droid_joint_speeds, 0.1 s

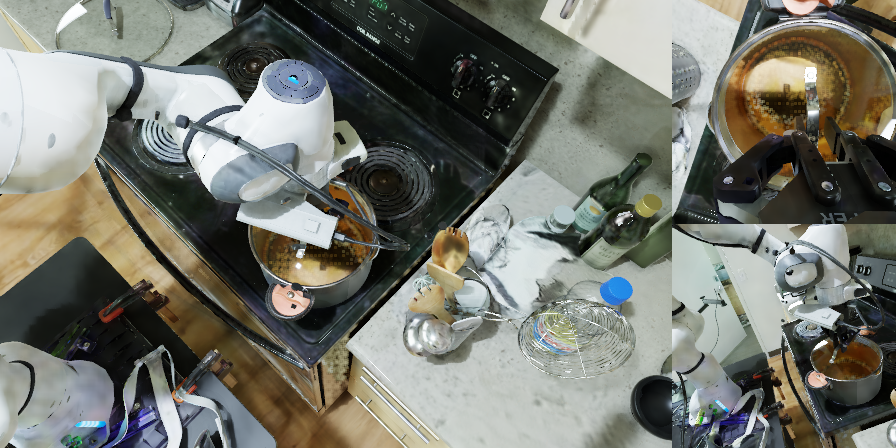R joints -12 0 -3 -138 0 138 -37, 473 -125 171, 0 0 -100, -37 93 0, 27. Camera 208 -416 936, 34 29 -89, 66 -75 1

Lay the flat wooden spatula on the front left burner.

[0.00, 0.00, 0.00, 0.00, 0.00, 0.00, 0.00, 0.70]
